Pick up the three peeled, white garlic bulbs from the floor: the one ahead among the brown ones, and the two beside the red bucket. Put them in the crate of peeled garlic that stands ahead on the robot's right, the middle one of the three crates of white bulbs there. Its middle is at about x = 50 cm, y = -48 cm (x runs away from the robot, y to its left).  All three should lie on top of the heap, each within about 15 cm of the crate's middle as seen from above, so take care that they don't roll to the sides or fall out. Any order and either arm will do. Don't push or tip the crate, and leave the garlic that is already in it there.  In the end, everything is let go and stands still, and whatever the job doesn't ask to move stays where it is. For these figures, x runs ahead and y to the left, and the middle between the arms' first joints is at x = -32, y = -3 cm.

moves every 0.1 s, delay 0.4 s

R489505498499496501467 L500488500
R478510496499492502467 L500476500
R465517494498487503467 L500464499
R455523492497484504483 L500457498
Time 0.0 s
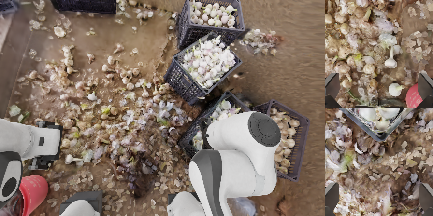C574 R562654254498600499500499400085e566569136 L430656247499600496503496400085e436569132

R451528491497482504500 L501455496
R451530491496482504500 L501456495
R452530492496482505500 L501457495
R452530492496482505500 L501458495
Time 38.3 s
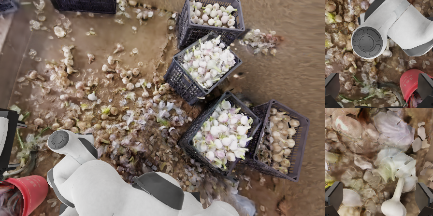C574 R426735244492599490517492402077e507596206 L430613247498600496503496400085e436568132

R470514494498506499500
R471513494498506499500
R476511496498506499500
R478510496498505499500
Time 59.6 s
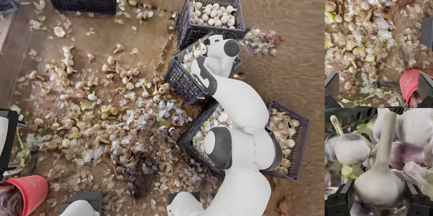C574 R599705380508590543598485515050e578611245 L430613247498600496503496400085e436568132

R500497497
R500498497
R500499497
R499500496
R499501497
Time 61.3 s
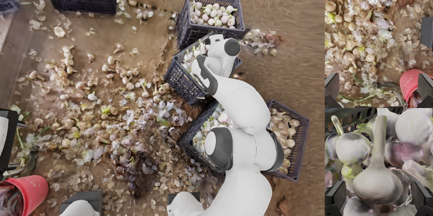C574 R599704379508590543598485514071e578609244 L430613247498600496503496400085e436568132

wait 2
R500489497
R499477493
R494466487
R489458482
R479460477
R469465473
R460475473499500501500
R455483473499500502500
R454490475
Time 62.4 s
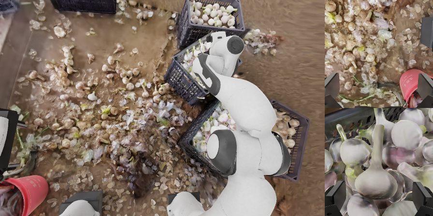C574 R598695378508589544598484514071e577604242 L430613247498600496503496400085e436568132

R455493477501500502500
R456496480502501502500
R457497481502501502500
R457499483502501502500
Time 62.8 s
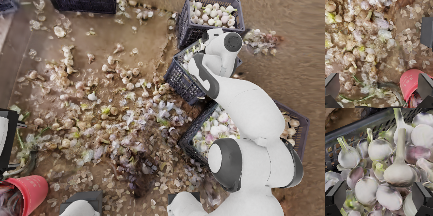C574 R587687372507590543598486514071e573594236 L430613247498600496503496400085e436568132

R457499484502501502500
R458500484503501501500
R458501485503501501500
R459502484503501501500
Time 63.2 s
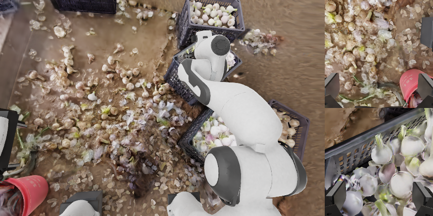C574 R572686367504590544598489513071e568589232 L430613247498600496503496400085e436568132

R459503484502501502500
R460504485502501502500
R460505485503501502500
R460506486503501502500
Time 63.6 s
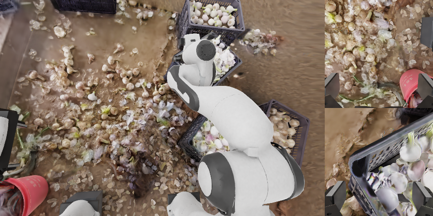C574 R557687363503589545599491512071e563587230 L430613247498600496503496400085e436568132

R460508485503501502500
R460509485503501502500
R461510485503501501500
R462511486503501501500
